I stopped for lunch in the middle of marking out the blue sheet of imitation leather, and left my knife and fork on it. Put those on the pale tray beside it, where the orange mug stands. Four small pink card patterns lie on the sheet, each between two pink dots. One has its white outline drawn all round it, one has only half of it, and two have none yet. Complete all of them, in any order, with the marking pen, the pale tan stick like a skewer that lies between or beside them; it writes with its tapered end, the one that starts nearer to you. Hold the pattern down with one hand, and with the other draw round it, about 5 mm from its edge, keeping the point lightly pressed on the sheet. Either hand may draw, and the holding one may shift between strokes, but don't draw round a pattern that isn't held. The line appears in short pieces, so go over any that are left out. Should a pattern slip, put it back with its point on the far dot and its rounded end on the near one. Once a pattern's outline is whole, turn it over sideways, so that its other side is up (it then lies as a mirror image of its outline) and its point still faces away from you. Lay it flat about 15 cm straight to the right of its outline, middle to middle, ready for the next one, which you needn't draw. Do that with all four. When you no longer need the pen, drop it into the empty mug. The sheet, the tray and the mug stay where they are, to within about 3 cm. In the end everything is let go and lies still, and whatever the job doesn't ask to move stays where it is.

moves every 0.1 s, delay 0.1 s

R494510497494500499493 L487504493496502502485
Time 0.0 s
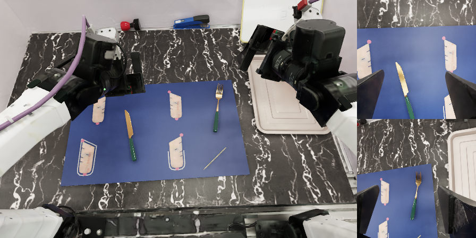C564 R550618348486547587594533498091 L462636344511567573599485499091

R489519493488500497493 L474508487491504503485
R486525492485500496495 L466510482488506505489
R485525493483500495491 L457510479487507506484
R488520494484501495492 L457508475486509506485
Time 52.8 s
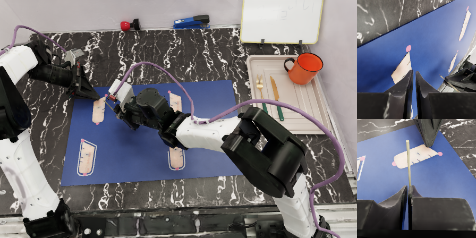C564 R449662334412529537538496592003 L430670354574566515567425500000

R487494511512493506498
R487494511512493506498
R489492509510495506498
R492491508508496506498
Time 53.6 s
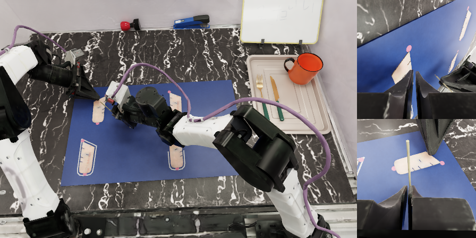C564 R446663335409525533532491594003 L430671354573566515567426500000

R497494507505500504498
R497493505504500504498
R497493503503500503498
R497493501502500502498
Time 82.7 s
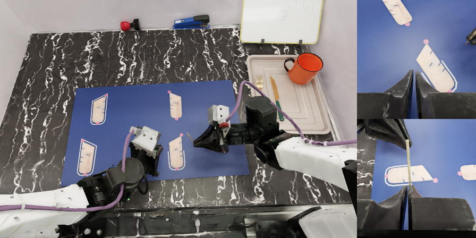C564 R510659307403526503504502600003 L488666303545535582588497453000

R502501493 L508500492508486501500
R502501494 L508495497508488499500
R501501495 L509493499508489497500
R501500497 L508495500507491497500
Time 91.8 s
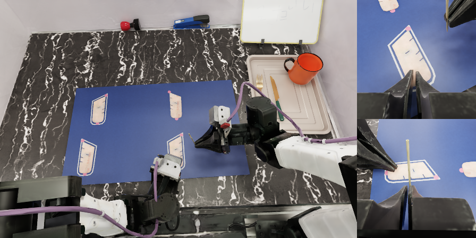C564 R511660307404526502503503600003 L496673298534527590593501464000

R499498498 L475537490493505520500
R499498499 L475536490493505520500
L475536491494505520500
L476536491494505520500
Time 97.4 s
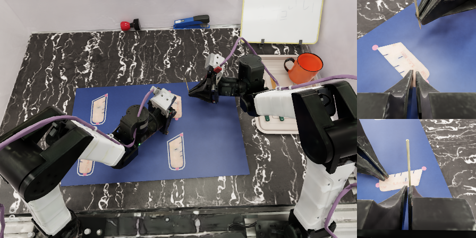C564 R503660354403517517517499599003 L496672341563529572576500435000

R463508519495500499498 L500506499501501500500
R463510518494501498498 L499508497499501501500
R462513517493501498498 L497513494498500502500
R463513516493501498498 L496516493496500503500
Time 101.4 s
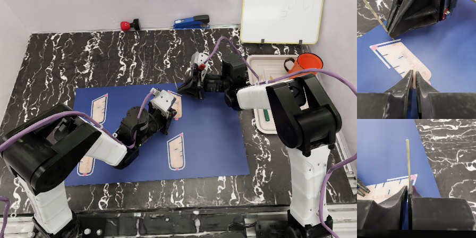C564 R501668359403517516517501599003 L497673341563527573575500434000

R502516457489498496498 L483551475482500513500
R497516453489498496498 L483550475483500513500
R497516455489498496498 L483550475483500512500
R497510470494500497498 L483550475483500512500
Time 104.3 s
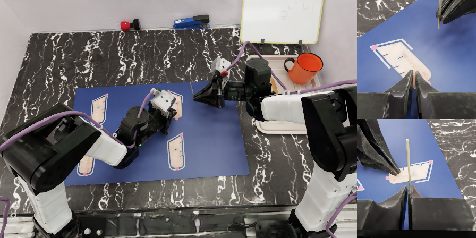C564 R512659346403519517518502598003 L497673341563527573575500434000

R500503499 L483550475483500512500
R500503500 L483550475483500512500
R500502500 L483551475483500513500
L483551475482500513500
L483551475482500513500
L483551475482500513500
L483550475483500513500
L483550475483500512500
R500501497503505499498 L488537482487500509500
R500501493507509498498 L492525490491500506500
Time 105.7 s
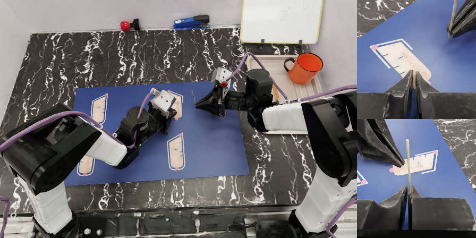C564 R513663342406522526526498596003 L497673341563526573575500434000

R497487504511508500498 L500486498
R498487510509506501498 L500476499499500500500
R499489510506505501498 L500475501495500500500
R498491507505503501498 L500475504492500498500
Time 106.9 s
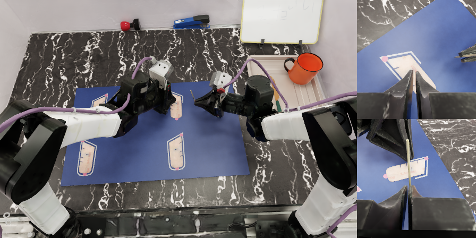C564 R512660343408519535534488593003 L496664351565549558575472440000

L501501496466502494500
L500507497465501495500
L499510495464501496500
L499507494464501496500
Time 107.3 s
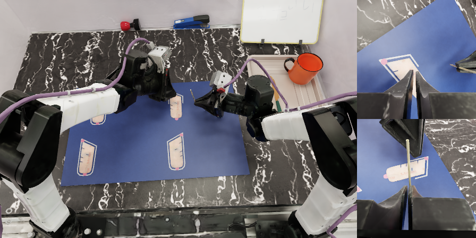C564 R512660343408519535534488593003 L496665355567559545573456448000

L500503494465502495500
L500501494465502495500
L499501492464501494500
L499501490464501495500
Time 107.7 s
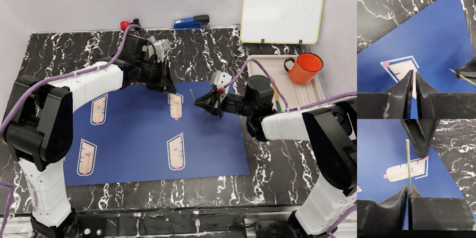C564 R512660343408519535534488593003 L496667360570567525571439464000

L499503488468501495500
L499503487474501496500
L499502486479501496500
L500500488483500496500
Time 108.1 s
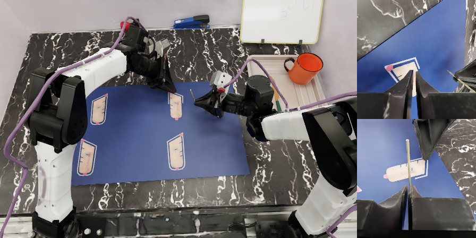C564 R512660343408519535534488593003 L496671359572569511569431478000

L501497493486500496500
L501496496487500496500
L501496498488500496500
L500494496490500497500
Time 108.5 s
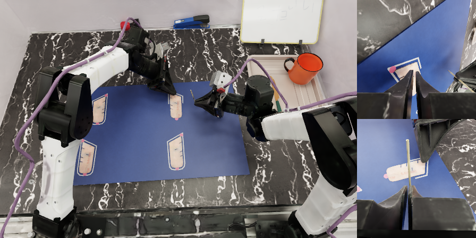C564 R512660343408519535534488593003 L496673361573568506568429483000

L500493493492500497500
L500490491494500498500
L501489493495500497500
L501489493496500497500
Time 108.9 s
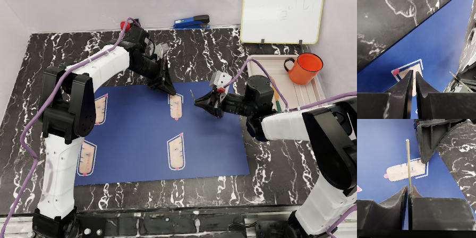C564 R512660343408519535534488593003 L496674360573568504568428486000

L501489494496500498500
L500490495496500498500
L500491497
L500492499
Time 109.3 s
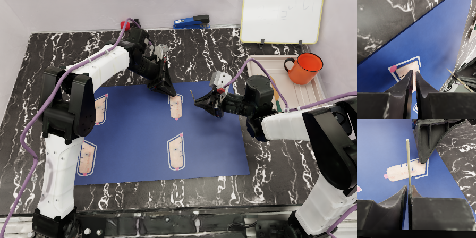C564 R512660343408519535533488594003 L496672359574567501567427489000

L500494500
L500496501
L501496501
L501496502
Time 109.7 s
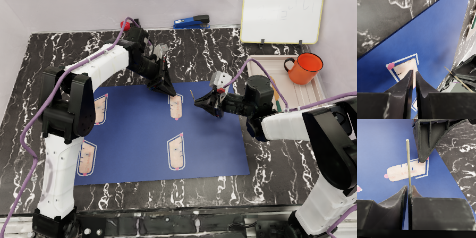C564 R512660343408519535533488594003 L496672358574567500567426490000

L501497502
L501497502
L500498501
L500498501
L500498501
L500498501
L500498501
L500498501
L500498501
L500498501
L500498501
L500498501
R486502504 L500503498
R471504508 L501508496502500500500
R469504510 L500510495
R464508516 L500517492
R466513519498504499498 L500523492498500502500
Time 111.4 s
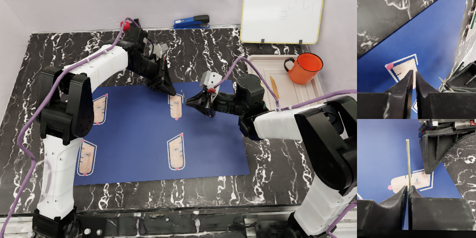C564 R503659342407518531529487595003 L496672359575566503566426487000

R472513520498505499498 L500523493497500502500
R467514518497504499498 L500524492497500503500
R466518517496505499498 L499528491496500504500
R472519517495505498498 L498530489496500504500
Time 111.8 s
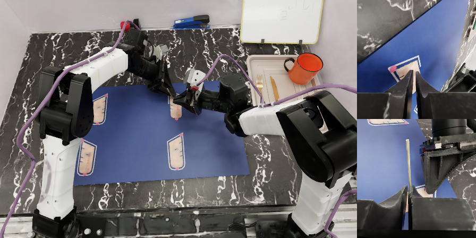C564 R492660346406518531528486595003 L496674359575566503566426487000

R480522513496505499498 L495535488495499507500
R489522511497505499498 L492540488494499510500
R497525509498505499498 L490543488494499512500
R499526508498504499498 L488545487494499513500
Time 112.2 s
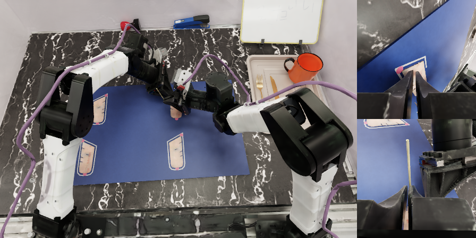C564 R487665347407520531529488595003 L495676358574567503567427487000

R501528504497504499498 L489545487494500512500
R503531501495504498498 L489544487494500512500
R504528487494502497498 L489544487494500512500
R506526473491501497498 L489544487494500512500
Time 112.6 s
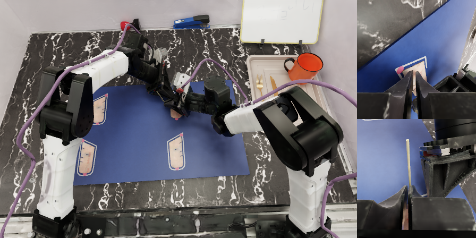C564 R487668347408521532530489595003 L495676358574567503567427487000

R508526465491501496498 L489544487494500512500
R509526462490501495498 L489544487494500512500
R507526463489501495498 L489543487494500511500
R507525465490501495498 L489543487494500511500
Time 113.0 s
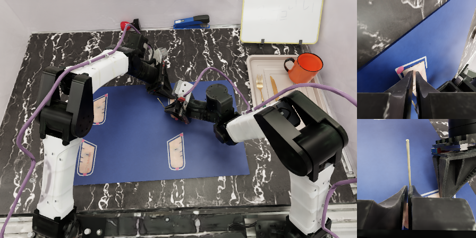C564 R488668338407520531529488595003 L495676358574567503567427487000

R513525474490503495498 L489543487494500511500
R520525482490504495498 L490543487494500511500
R522525487491504495498 L489543487494500511500
R524524489491503496498 L489543487494500511500
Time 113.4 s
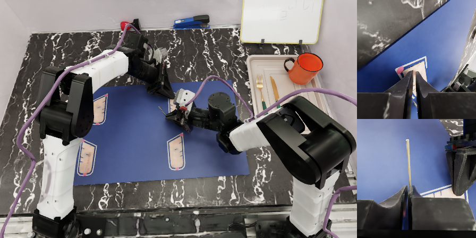C564 R490668333407520531529488595003 L495676358574567503567427487000

R528522493493504495498 L489543487494500511500
R534521500494505495498 L489543487494500511500
R538520502495505495498 L490543487494500511500
R538519503495505496498 L489543487494500511500
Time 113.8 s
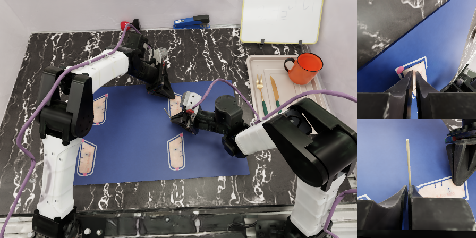C564 R496668332407520532530489595003 L495676358574567503567427487000

R533520511496504496498 L489543487494500511500
R527520519496504496498 L489543487494500511500
R516517515497501497498 L490543487494500511500
R506514508497499498498 L489543487494500511500
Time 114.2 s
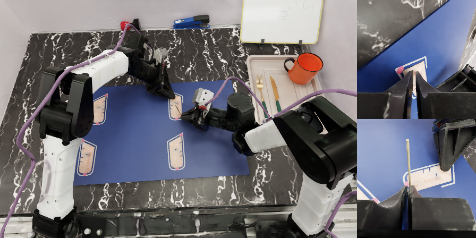C564 R503668336408520535533489594003 L495676358574567503567427487000

R500499503501498499498 L489543487494500511500
R499484504504498501498 L489543487494500511500
R500481506504499501498 L489543487494500511500
R500483522503500500498 L489543487494500511500
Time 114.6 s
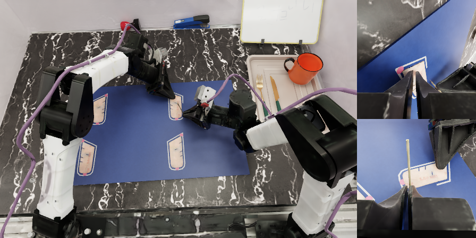C564 R503667336408520533531489594003 L495676358574567503567427487000

R500489537501500500498 L490543487494500511500
R501496541 L490543487494500511500
R505511539 L490543487494500511500
R507528531495501497498 L489543487494500511500
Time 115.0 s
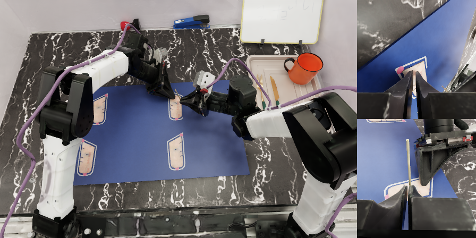C564 R501659347407515534531485594003 L495676358574567503567427487000

R505534518495500497498 L489543487494500511500
R505532510497500497498 L489543487494500511500
R506531502497501497498 L489543487494500511500
R506532499496501497498 L489543487494500511500
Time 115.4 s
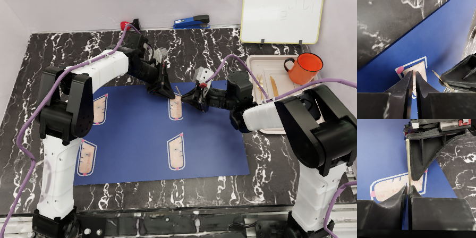C564 R502666350407519532531489595003 L495676358574567503567427487000

R503529486493501497498 L490543487494500511500
R499525473491500497498 L490543487494500511500
R500523467491500497498 L489543487494500511500
R502523465490501496498 L489543487494500511500
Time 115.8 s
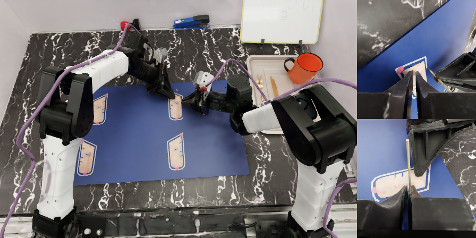C564 R502668346407519532530488595003 L495676358574567503567427487000

R503522467490501496498 L489543487494500511500
R505522469490502496498 L489543487494500511500
R506522470490503496498 L490543487494500511500
R507522470490503496498 L490543487494500511500
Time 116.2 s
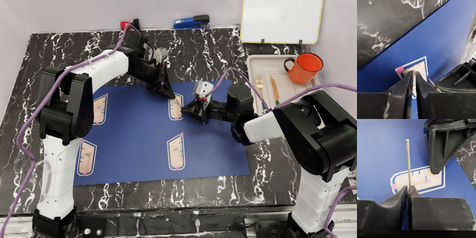C564 R502668339407520531529488595003 L495676358574567503567427487000

R503520475491502497498 L489543487494500511500
R500518481491502498498 L489543487494500511500
R501513493494503498498 L489543487494500511500
R503508501497505499498 L490543487494500511500
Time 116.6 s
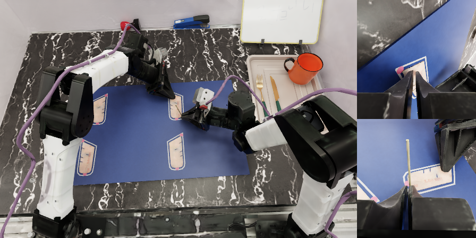C564 R501668334407520531529489595003 L495676358574567503567427487000

R502494506499505499498 L489543487494500511500
R500480509501504500498 L490543487494500511500
R499472510502504501498 L489543487494500511500
R506473515503503501498 L489543487494500511500
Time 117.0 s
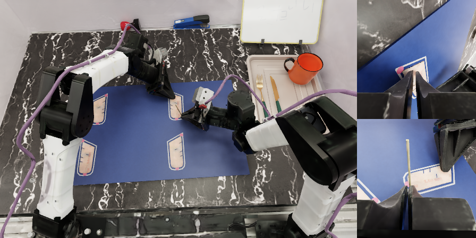C564 R501665335407520532530488595003 L495676358574567503567427487000

R513481518503502501498 L489543487494500511500
R519491518 L489543487494500511500
R521496516 L489543487494500511500
R517495514 L490543487494500511500
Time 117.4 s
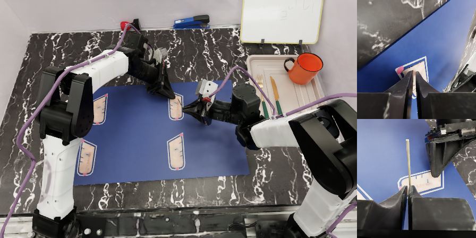C564 R505661338408519534532488594003 L495676358574567503567427487000

R511493511 L490543487494500511500
R509493510 L490543487494500511500
R510493509502500500498 L489543487494500511500
R511494510 L489543487494500511500
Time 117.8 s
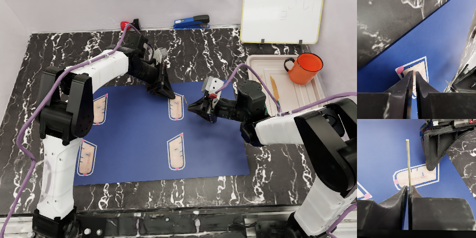C564 R507661339408519533531489594003 L495676358574567503567427487000

R512494510501501500498 L489543487494500511500
R510494510 L489543487494500511500
R507493509 L490543487494500511500
R504493508 L489543487494500511500
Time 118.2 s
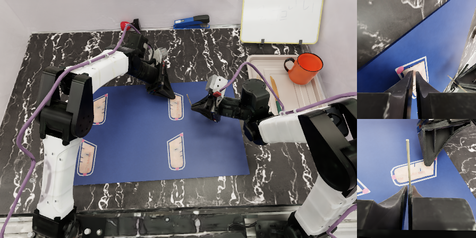C564 R510662340408520533532491594003 L495676358574567503567427487000

R503493508503500500498 L490543487494500511500
R502493508503501500498 L489543487494500511500
R503493508504501500498 L490543487494500511500
R503494507503501500498 L489543487494500511500
